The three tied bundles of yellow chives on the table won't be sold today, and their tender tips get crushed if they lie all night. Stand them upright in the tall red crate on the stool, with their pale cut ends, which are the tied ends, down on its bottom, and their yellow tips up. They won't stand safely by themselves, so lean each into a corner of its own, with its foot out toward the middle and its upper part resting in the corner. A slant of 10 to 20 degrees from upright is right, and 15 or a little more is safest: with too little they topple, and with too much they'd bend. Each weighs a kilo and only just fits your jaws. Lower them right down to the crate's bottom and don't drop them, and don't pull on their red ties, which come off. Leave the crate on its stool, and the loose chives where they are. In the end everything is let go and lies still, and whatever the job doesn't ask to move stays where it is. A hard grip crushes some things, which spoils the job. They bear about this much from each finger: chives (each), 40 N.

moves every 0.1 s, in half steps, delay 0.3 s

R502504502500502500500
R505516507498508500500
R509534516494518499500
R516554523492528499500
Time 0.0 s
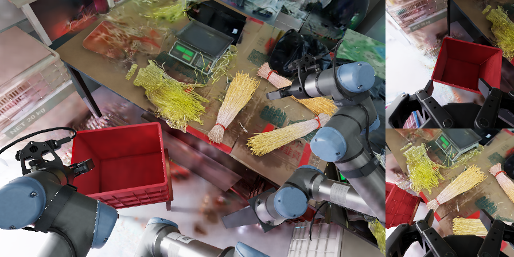C562 R594660376478586547591500541088 L423664295479588543589499545088

R521570530490536498500
R529584531490544496500
R537596535490550496500
R545606532493556495500
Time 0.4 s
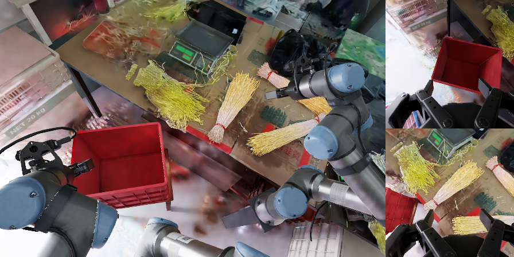C562 R596667379485587546595501530088 L423664295479588543589499545088

R554614530493560495500
R561618525495564493500
R570622520499566492500
R575620513502566490500
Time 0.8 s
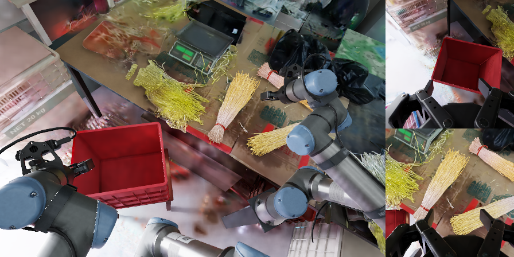C562 R603685385501590544600499498088 L423664295479588543589499545088

R578618506506566491500
R582612498508564489500
R585606493512562488500
R586596487513558486500
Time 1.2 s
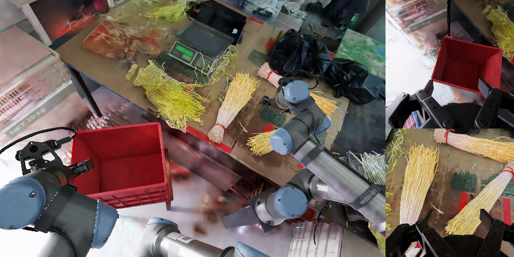C562 R616706388523590538591494458088 L423664295479588543589499545088

R582586482515554486500
R577576477517548487500
R573568476516544489500
R565558475516538489500
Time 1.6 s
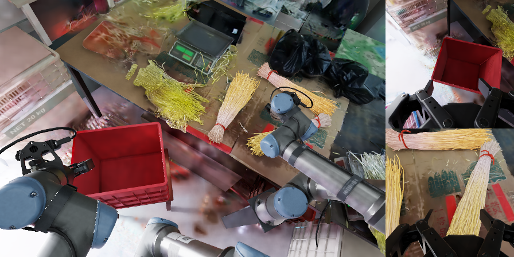C562 R631725387543585531568492427088 L423664295479588543589499545088

R557546477514532490500
R546534480514524492500
R535524486509518494500
R522516492507510495500
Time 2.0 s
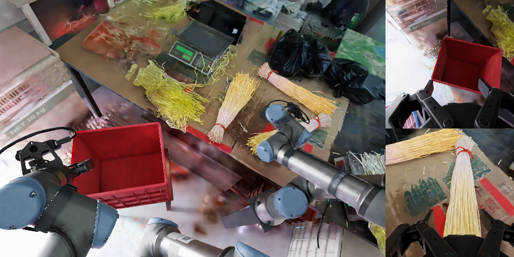C562 R644737382557578526545496411088 L423664295479588543589499545088

R509506497
hold
hold
hold
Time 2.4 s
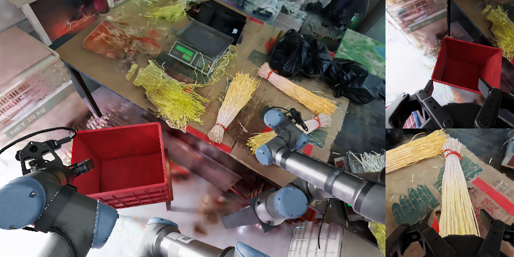C562 R650741380563574524536500407088 L423664295479588543589499545088

hold
R508508501500498500500
R516516501500494502500
R526524501498492502500
R522520500498494500500
R520522501
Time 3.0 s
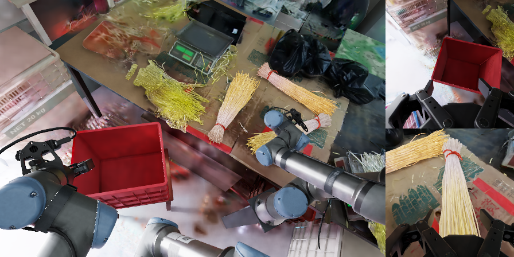C562 R650742380563574524536500407088 L423664295479588543589499545088

R519522505
R521526508
R521526508
R521526506
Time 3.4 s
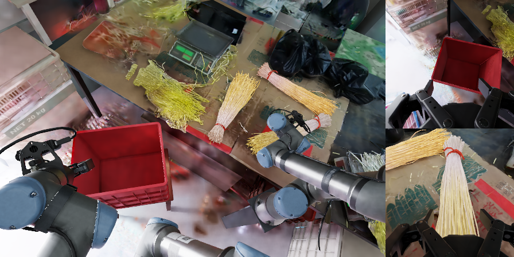C562 R654746380561574526539500408088 L423664295479588543589499545088

R521524506
R521524506
R521526506
R523528506
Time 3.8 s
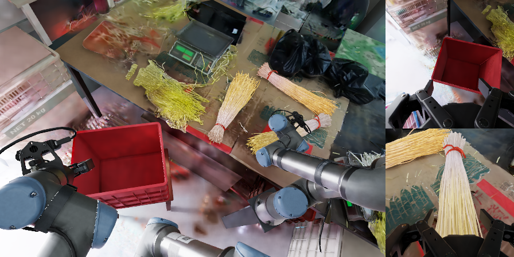C562 R658750382561574526539500408088 L423664295479588543589499545088

R521526506
R521524506
R521524508
R519522505
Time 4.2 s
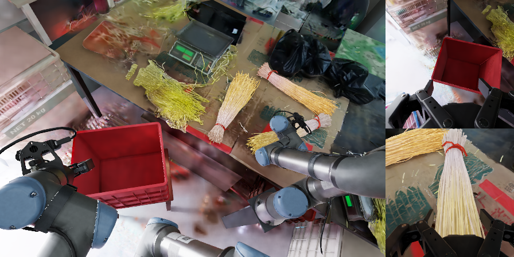C562 R662755383561574526539500408088 L423664295479588543589499545088

R515518505
R511514504
R508510501
R504506501
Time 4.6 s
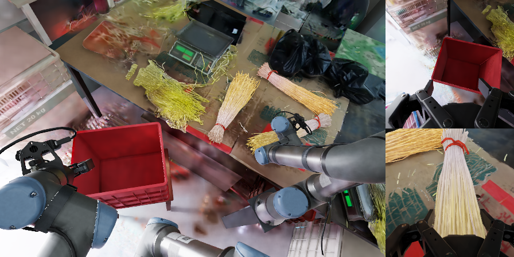C562 R665758385562574526539500408088 L423664295479588543589499545088

R500500498500500500460
R498498498500500500460
R498480498500500500460 L502476486498488498500
R499460496500500500460 L507452471496474497500
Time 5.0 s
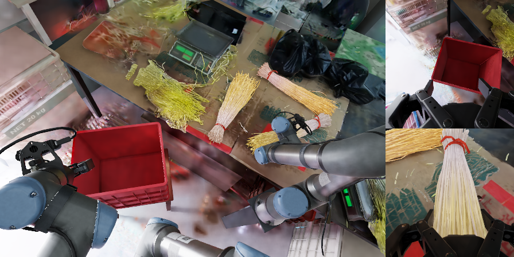C562 R666760385562574526539500408087 L423664295479588543589499545088

R496426499500500500460 L509432459497464495500
R492402499500500500460 L509432459497464495500
R478382498501498504460 L509432461497464495500
R468378494499496506490 L509432461495464495500
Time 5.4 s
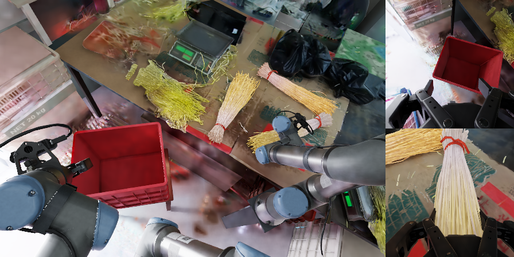C562 R666756384562574526539499408074 L423659292476589539584499554088

R451378489496494511490 L509434461495466495500
R441380488493492515490 L509432459495466495500
R428388483492488521490 L509432459495466495500
R420394482490486525490 L509434461495464495500
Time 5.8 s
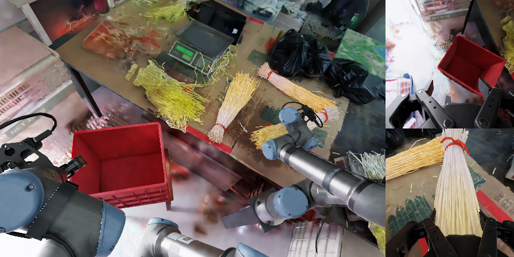C562 R662735383559576526541499409073 L425647285471591531570498571088

R412402479487484526490 L509434461497464495500
R406406477485484526490 L511434461497464495500
R403412475483484527490 L509432459497466495500
R399414476483484527490 L509434461495466495500
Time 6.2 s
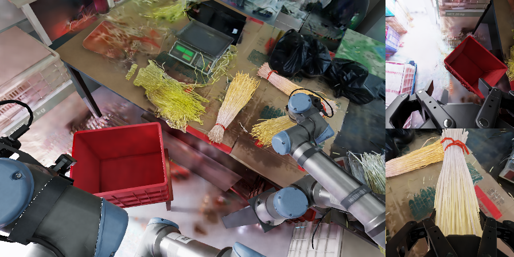C562 R649716380547585525547499412073 L427635277468592521553498585088

R436446485489490518490 L504458474496478497500
R470476495497494508490 L502482490498490500500
hold
hold
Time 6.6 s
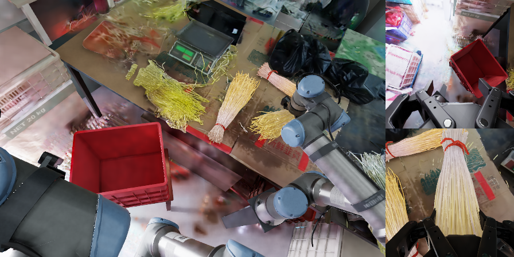C562 R632700376530593519556499417073 L429623270467594512533499594088

hold
hold
R489496504500500502490
R455488514497496508490
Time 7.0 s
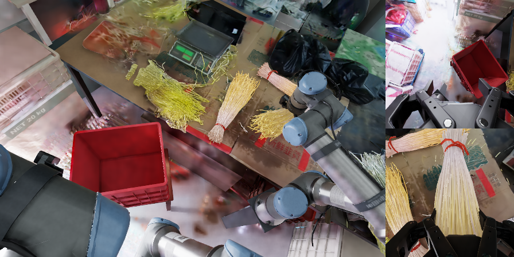C562 R630699375528594519557499418073 L429622270467594511531500595088

R399474529493492515490
R342460541490488523490
R289450544485486530490
R244444538480484535490
R202440523475480538490
R300460507483486526490
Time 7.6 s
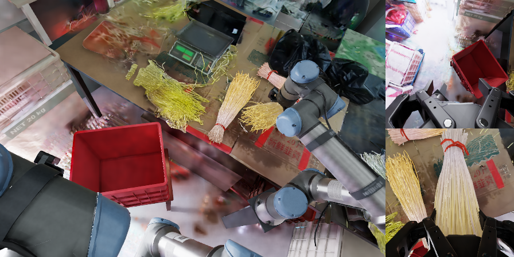C562 R610694381518597516561502421073 L429622270467594511531500595088

R282460490479484525490
R244458467473482528490
R264458471477484526490
R268464447473484524490
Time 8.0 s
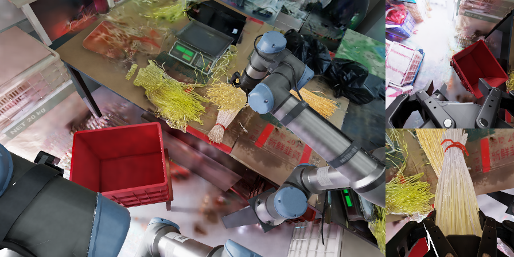C562 R566685384497600504569505427072 L429622270467594511531500595088

R246462419468482523490
R268464425472482521490
R289474406471484517490
R281474382469482517490
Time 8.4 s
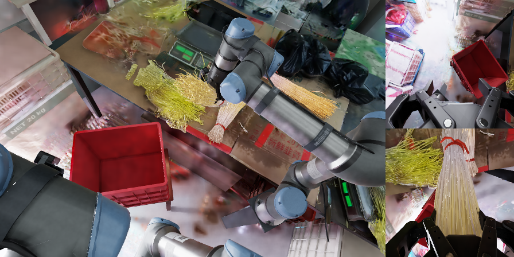C562 R523678377482598487575506434072 L429622270467594511531500595088

R300472390471484517490
R331480385471484513490
R337484374470484511490
R295474328463478514490
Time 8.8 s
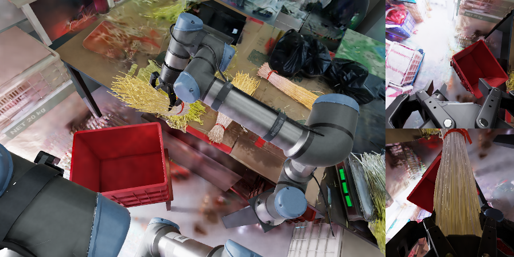C562 R479672358472590466582503443072 L429622270467594511531500595088

R345486351470482509490
R393488384477486506490
R436494426485490503490
R471496467491496503490
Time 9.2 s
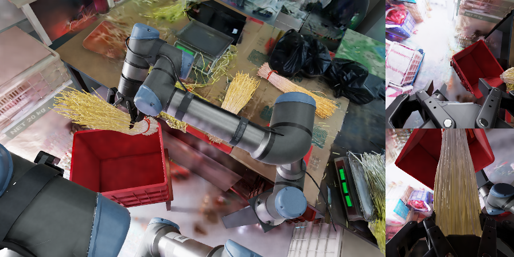C562 R449669334471579446587499452072 L429622270467594511531500595088

R493500493
hold
R500494500
R500494500
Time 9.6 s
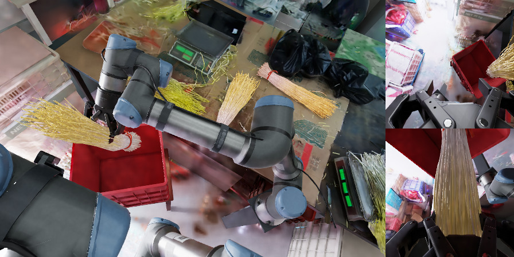C562 R438668322473574438590497457072 L429622270467594511531500595088

R500494500
hold
hold
hold
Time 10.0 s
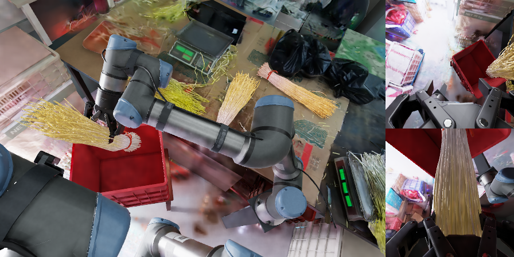C562 R437668322472573438590497456072 L429622270467594511531500595088

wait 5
R494508499
R474532497
R446570495495500503490
R420616492491502503490
R407648488487502504490
R402676481487502504490
R405698473485500505490
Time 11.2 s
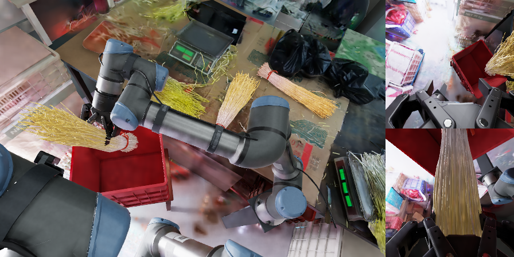C562 R432674322471572437590498456072 L429622270467594511531500595088

R416712469485500505490
R431720464483500505490
R448720458483500505490
R468714454483500503490
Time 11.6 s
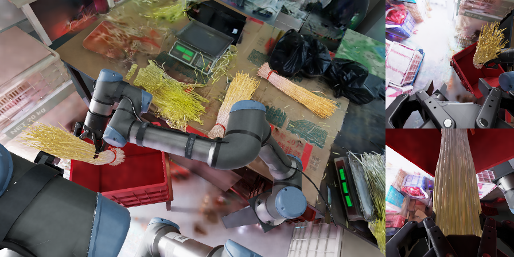C562 R415704318467565432589498455072 L429622270467594511531500595088

R486700455485500503490
R501678458487498502490
R511648461489498502490
R513612470492498501490
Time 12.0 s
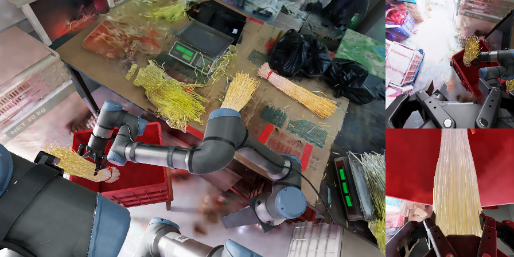C562 R406742311465557425590497456072 L429622270467594511531500595088

R512574480
R508538489
R503516494
R503510496
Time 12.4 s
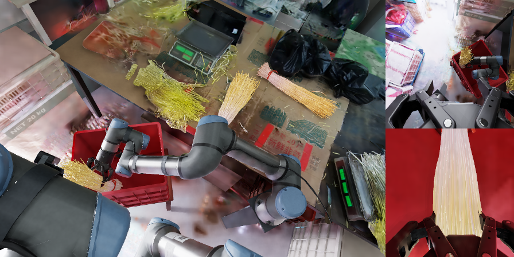C562 R407766305465551422590496457072 L429622270467594511531500595088

R502508498
R503510496
R503510496
R500508498
R502504500
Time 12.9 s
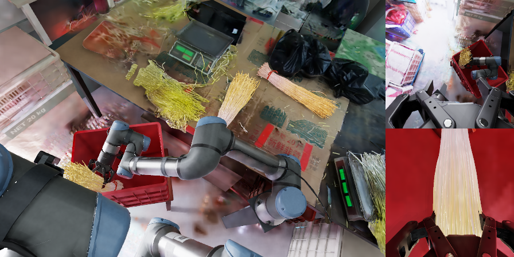C562 R407768305465551422590496457072 L429622270467594511531500595088

R500502500
hold
hold
hold
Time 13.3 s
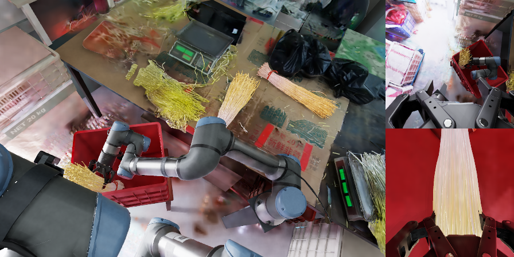C562 R407769304465551421590495457072 L429622270467594511531500595088

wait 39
R500502500500504502490
R498504500499508504490
R498506500499510504490
R500506500500508502490
R502508500
R502508500
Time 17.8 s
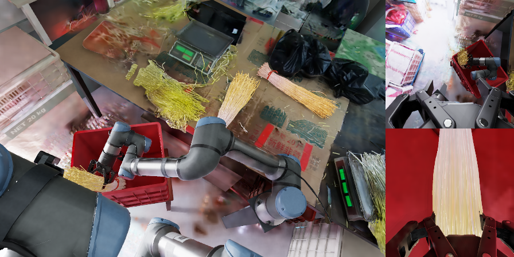C562 R407769304462550422589497454072 L429622270467594511531500595088

R500506500
R500508500
R498506500
R498506500
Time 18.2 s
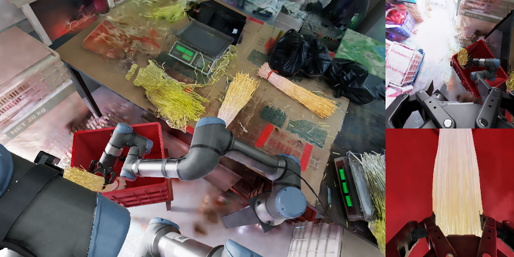C562 R407770304459550423587497452072 L429622270467594511531500595088

R500506500
R500506500
R500506500
R500508500
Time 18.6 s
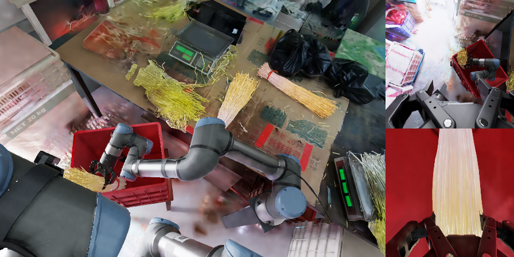C562 R407771304459550423587497452072 L429622270467594511531500595088

R500508500
R500506500
R500506500
R500506500
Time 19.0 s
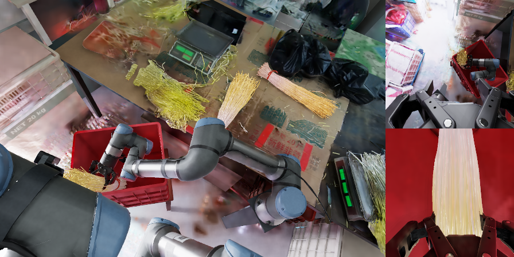C562 R407772304460550423587497452072 L429622270467594511531500595088

R500508500
R500508500
R500510500
R500510502
R500500500
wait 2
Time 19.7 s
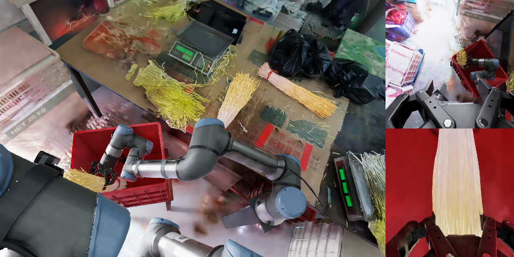C562 R407773304459550423588497452072 L429622270467594511531500595088

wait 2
R494504491503500496490
R487506481507500493490
R487504483507500495516
R495502493502500498516
R500500500500500500516
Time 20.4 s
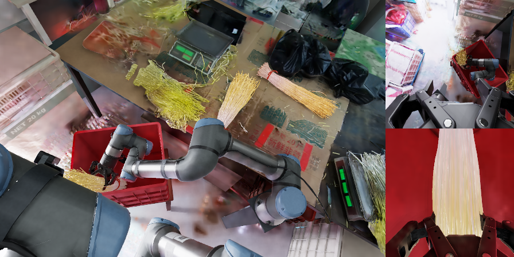C562 R406773303460551424587497452072 L429622270467594511531500595088

R500502502500500500510
R500504502
hold
hold
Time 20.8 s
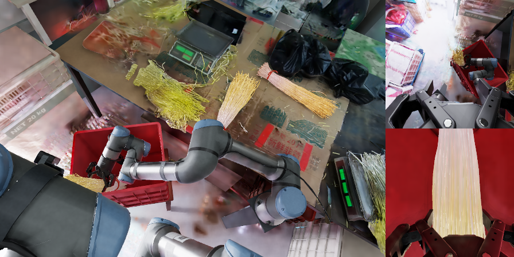C562 R405773302461553425587496452088 L429622270467594511531500595088

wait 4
R511482520
R521464540
R532428558
R532406560
R526384551502498500500
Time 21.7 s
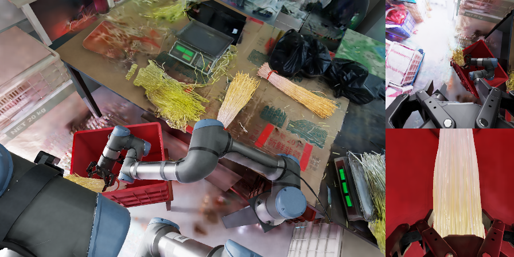C562 R406772304461553425587496452088 L429622270467594511531500595088

R519374540504496499500
R518366524511490496500
R521364518517484493500
R535368520524478492500
